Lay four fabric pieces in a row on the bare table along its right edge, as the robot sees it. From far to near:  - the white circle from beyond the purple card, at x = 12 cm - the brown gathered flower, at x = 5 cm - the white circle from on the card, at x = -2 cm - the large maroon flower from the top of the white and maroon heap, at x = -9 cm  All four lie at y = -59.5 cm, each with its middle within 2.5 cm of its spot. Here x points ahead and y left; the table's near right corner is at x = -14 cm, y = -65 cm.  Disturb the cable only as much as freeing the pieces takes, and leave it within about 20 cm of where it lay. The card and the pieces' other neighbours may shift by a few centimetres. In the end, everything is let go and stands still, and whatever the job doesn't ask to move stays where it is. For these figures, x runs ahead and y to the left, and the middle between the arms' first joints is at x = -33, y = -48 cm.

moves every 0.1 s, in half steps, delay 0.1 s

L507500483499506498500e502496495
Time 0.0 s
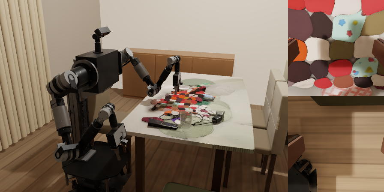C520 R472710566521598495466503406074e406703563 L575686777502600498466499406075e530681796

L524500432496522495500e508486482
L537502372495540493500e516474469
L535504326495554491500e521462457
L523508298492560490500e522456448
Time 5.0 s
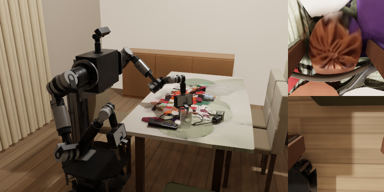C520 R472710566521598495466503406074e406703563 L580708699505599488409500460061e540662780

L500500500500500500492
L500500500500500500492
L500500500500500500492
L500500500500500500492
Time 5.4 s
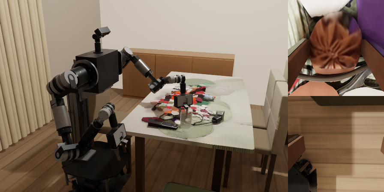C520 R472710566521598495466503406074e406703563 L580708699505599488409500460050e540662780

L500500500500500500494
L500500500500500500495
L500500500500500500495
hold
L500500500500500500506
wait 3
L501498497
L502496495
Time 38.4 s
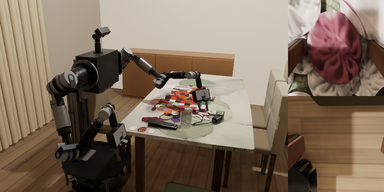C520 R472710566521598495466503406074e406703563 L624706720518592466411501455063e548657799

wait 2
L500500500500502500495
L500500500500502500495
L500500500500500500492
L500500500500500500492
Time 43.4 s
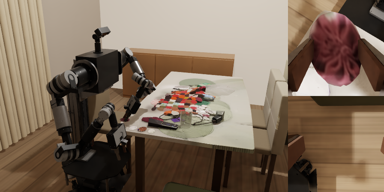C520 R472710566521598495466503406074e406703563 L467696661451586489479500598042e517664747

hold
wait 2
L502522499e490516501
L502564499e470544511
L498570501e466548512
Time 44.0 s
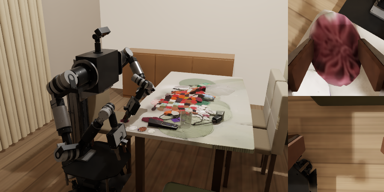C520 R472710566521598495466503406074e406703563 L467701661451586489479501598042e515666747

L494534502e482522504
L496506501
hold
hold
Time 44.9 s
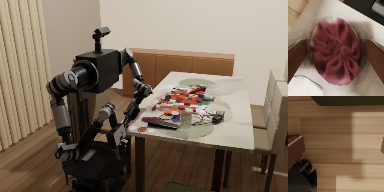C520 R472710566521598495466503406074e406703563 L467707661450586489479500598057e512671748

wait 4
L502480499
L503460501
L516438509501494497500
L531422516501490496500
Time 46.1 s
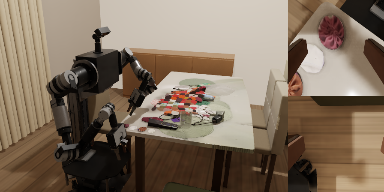C520 R472710566521598495466503406074e406703563 L477685667456588485468500595057e520663749

L516478509
L504496501
hold
hold
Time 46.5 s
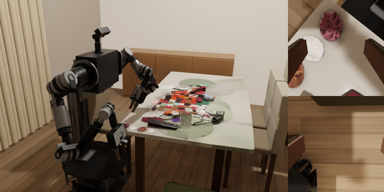C520 R472710566521598495466503406074e406703563 L480681669457589485466500594057e523661750

hold
hold
hold
hold
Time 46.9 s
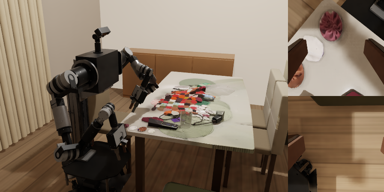C520 R472710566521598495466503406074e406703563 L480681669457589485466500594057e523661750

hold
hold
hold
hold
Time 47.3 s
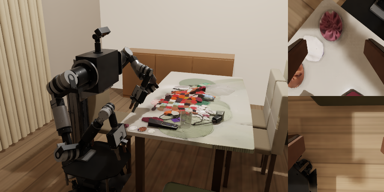C520 R472710566521598495466503406074e406703563 L480681669457589485466500594057e523661750

hold
hold
hold
hold
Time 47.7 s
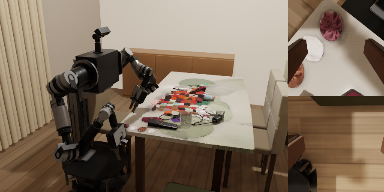C520 R472710566521598495466503406074e406703563 L480681669457589485466500594057e523661750

done
